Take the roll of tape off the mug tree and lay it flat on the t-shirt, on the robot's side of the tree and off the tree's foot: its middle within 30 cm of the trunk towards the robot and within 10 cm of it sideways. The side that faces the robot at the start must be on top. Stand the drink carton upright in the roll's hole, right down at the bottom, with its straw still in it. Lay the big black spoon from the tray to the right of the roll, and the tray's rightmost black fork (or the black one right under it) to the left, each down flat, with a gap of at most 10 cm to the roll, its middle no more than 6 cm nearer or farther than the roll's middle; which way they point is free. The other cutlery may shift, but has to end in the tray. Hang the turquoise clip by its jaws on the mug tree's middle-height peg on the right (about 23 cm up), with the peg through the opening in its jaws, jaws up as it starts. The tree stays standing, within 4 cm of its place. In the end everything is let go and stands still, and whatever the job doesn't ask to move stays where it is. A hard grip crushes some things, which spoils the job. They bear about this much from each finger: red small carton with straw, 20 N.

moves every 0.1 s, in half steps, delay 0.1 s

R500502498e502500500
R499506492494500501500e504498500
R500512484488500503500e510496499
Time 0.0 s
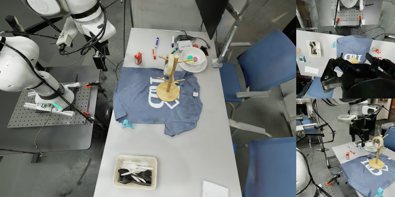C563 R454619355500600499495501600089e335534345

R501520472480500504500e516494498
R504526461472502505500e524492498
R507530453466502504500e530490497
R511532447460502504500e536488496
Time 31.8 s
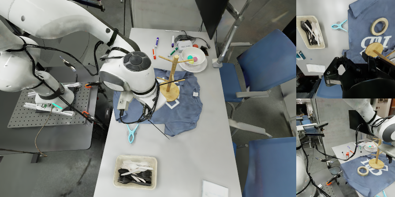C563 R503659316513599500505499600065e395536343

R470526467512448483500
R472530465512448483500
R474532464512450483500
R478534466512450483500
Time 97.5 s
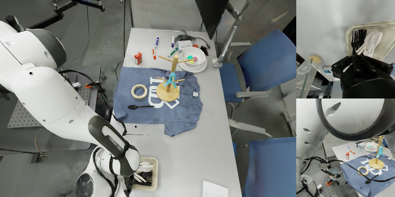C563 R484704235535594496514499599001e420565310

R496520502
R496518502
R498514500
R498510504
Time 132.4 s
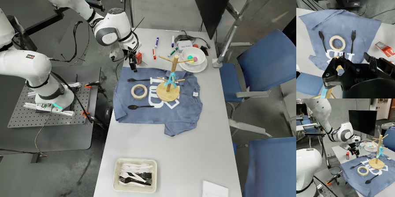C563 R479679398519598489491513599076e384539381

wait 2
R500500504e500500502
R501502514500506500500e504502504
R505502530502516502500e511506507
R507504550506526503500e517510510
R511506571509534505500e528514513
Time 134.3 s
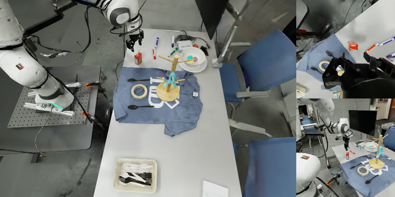C563 R479676440505600500563497577076e396544381

R500518516499506508500
R497520510499502508500
R495520509499502508500
R495518509499502508500
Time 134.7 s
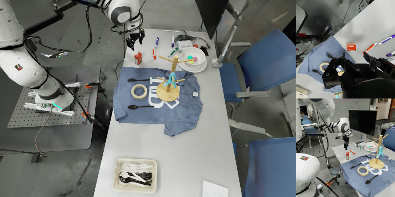C563 R479676441504600501566496575076e398545381

R495518511499500508500
R497516510499500506500
R501514508
R503508506
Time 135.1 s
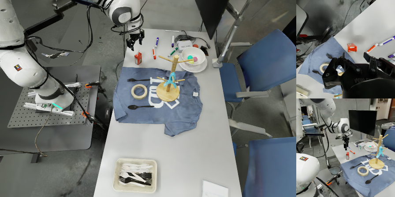C563 R479677442502600500566499575076e399545382

hold
hold
R496494500
R496494498
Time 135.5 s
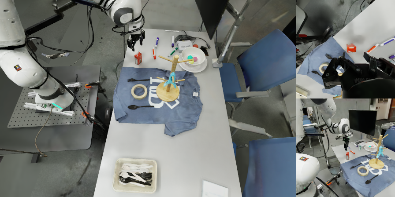C563 R480679443501600500566499575076e400547383

R494496499
R494496499
R494496499
R494496499
R494496499
R494496499
R494496499
R494496499
R494498497
R494500499
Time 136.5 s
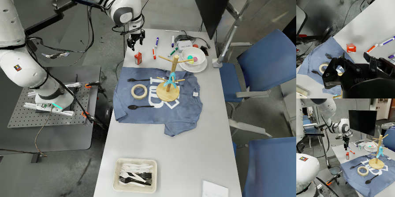C563 R479678443501600500566499575076e400546382

R496502498
hold
hold
hold
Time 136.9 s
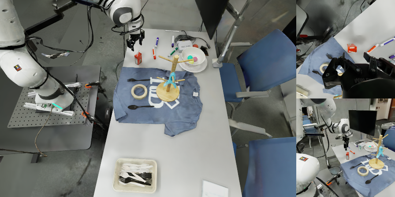C563 R479678442501600500566500575076e400546382

hold
R506520499500492500500
R512542497500484500500
R514564497500484500500
R518578498500486500500
R518576500502490500500
R518570502502492500500
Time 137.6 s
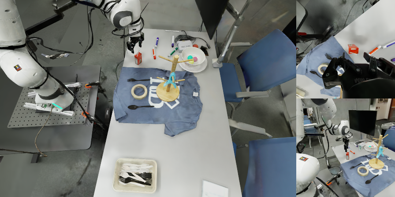C563 R478684441501600499563500578076e401548384

R519560504502494500500
R517548504
R517542506502494500500
R519532508502494500500
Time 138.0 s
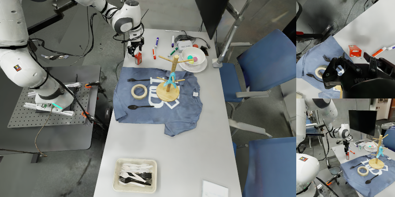C563 R478691440501600499563500578076e404551386

R519530508502494500500
R519530508502494500500
R521532508504494500500
R521536508504494500500
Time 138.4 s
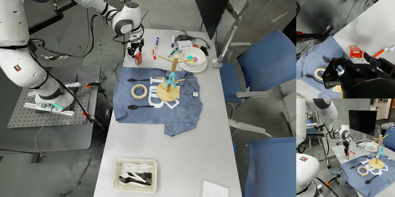C563 R478693440501600499562501578076e405552387

R521534508
R519528508
R519522508
R519518510
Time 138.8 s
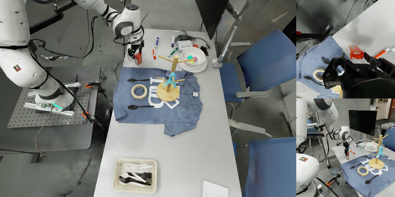C563 R478696440501600499562500578076e406553388

R519516510
R519516510
R519516508
R515514505
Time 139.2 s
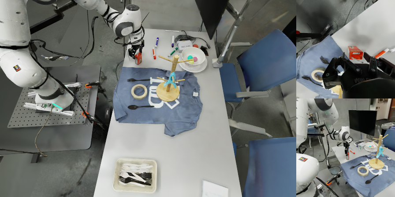C563 R479696441501600500561499579076e406554388

R508508503
R502502502
R498498502
R496494500
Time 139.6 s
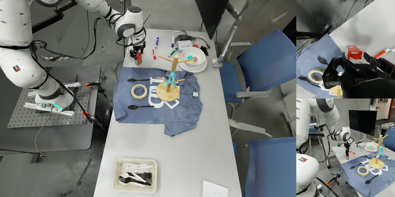C563 R481699442501600500560499580076e408556389

R496494498
R496494496
R496494496
R496494496
R496494496
R496494496
R496494496
R496496496
R496498496
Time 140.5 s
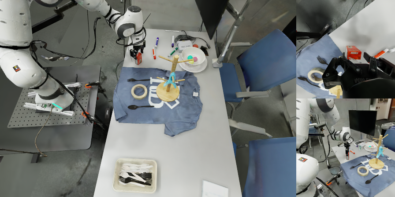C563 R481698442501600501560499580076e408556389

R493500495
R493500495
R496500496
hold
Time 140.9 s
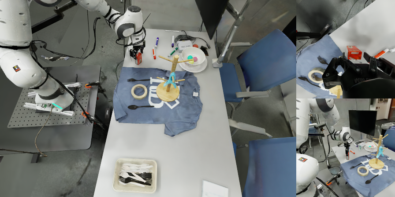C563 R480698442501600501560499580076e408556388

hold
hold
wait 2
R502500500498502500473
R502500500498502500473
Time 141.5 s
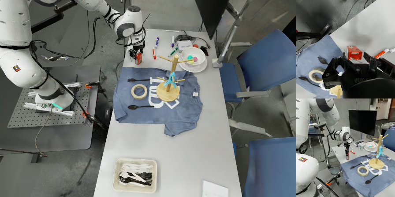C563 R480698441501600501560499580075e408555388

R502500500498502500474
R502500500498502500491
hold
hold
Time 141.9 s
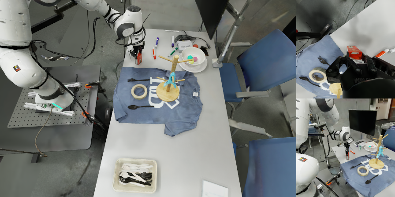C563 R480698441501600500560499580049e408555388

hold
hold
hold
hold
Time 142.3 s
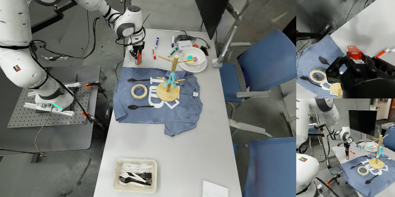C563 R480698441500600500561500579049e407555389

R504500502
R504468502
R504436502
R502406484500498500500
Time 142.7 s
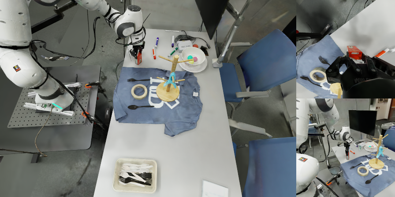C563 R480697441500600500561500579049e407555388

R500384464500496500500
R499408434500490498500
R496442406500486498500
R494478386500482498500
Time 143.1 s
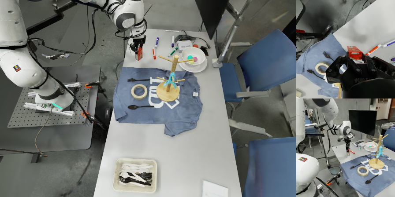C563 R482682439500600500561500579049e403549383

R492498402498484498500
R496506404500482498500
R498504408500482496500
R500502401502480496500
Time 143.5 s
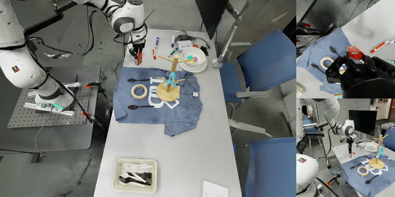C563 R482681423498600500557501582049e401544376

R499500416501482494500
R501496411501482494500
R499496410501482494500
R500496401502482496500
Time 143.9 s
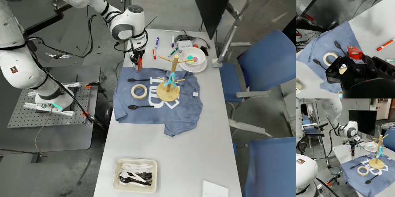C563 R483682413498600500553501585049e401543373

R499496416502484496500
R499496414502484496500
R499496412501482494500
R500498403501480494500
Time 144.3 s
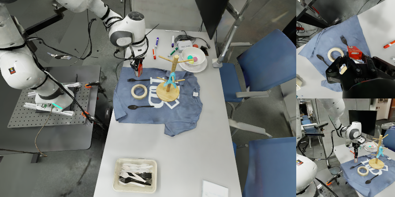C563 R484683399498600500548501588049e400541368

R497498418501484494500
R497496416501484494500
R497496418502484496500
R498496422502482496500
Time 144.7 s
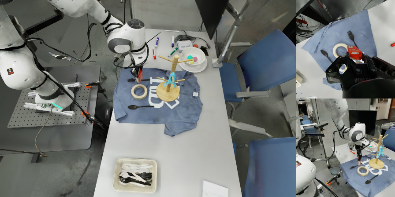C563 R484683388498600500544501590049e400540364

R499496428502484496500
R498494444501486494500
R497500456501488494500
R496502466501490494500
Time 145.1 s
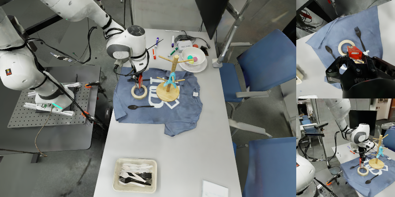C563 R485684378498600500540501592049e400539361

R495506470501490494500
R497506472502490496500
R497506472502490496500
R499508472502490496500
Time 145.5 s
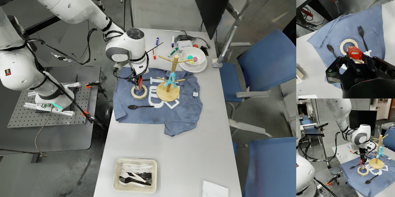C563 R484684375498600500538501593049e400539361

R499510474502492496500
R500510476502492496500
R500508482502494496500
R501508488501494494500
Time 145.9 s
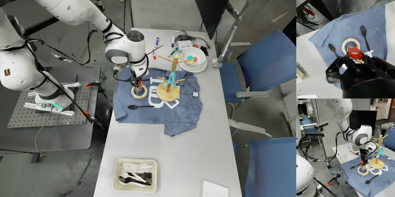C563 R484685372498600500537501593049e401539360

R501506492501494494500
R501506492502494496500
R501506492502494496500
R501506494502494496500
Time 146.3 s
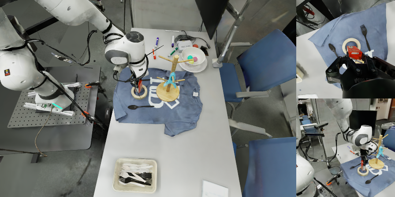C563 R484685371499600500536501593049e401539360

R499506494502494496500
R498504496
hold
R500500504
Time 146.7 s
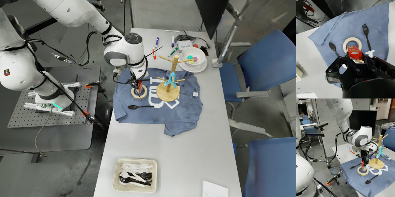C563 R484686370501600500534500594049e401539359

R501498506
R501498506
R500498504
hold
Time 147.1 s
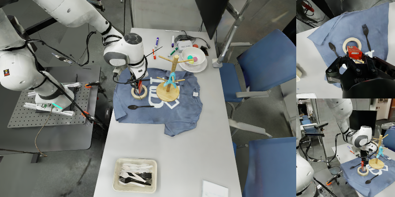C563 R484686371501600500534500594049e401539359

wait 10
R504512504
R507526505
R507540507
R507554507
R504562504
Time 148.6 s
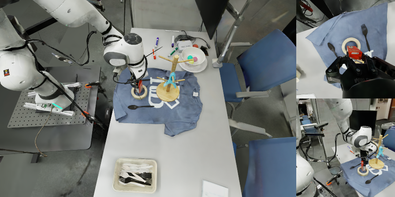C563 R484687372501600501534498594049e402540360

R506564501
R506562499
R506558497
R506544497
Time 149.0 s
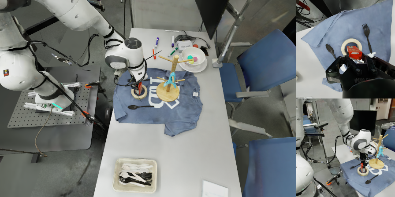C563 R484694372501600501534499594049e406542361

R506532499
R508522499
R508516501
R508516501
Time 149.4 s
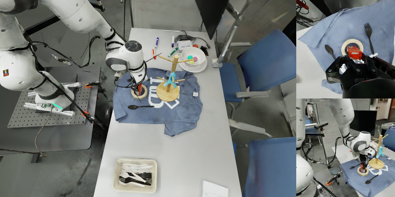C563 R484696372501600501534499594049e408544362

R506516501
R504516500
R504514500
R502510500500500500529
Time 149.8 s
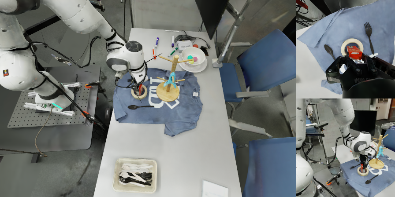C563 R484697372501600501534499594049e409544362

R500510500500500502529
R498508500500500502528
R500504500498500500515
hold
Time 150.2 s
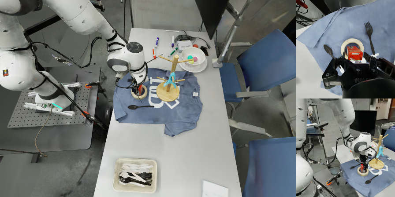C563 R484699372500600501534499594078e410545363

R500496500
R498494500
R498494500
R498494500
R498494500
R498494500
R498494498
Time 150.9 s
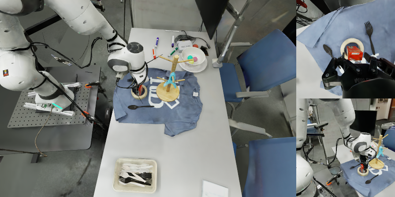C563 R485699372501600501534499594078e410546363

R498462496
R498428496
R496384496
R490348497
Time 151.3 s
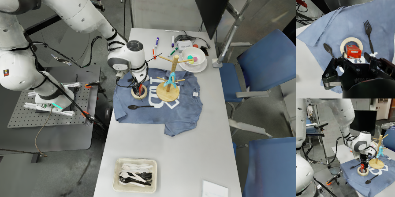C563 R486695372502600500534499594078e407544362

R485328495
R481322496
R481374494
R481428492
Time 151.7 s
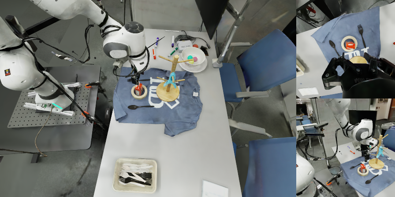C563 R487672373502600501534499594078e394536357

R485478492
R485508490
R487516491496500504500
R491514491
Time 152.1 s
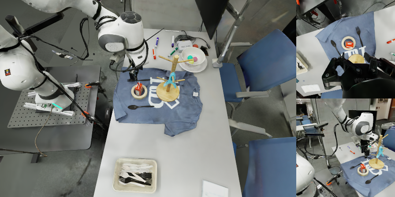C563 R485665373502600502534498594078e387533353

R495510492
R499506494
hold
hold
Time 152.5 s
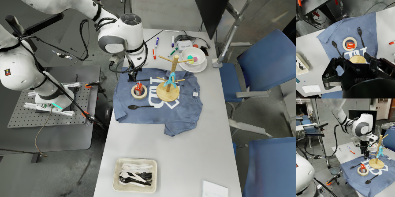C563 R484666372501600501534499594078e388533353

R504498502
R504496502
R504496502
R504496502
R504498502
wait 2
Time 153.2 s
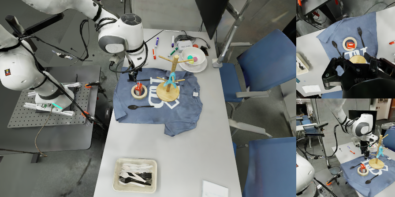C563 R484666372501600501534499594078e388533354

hold
hold
hold
hold
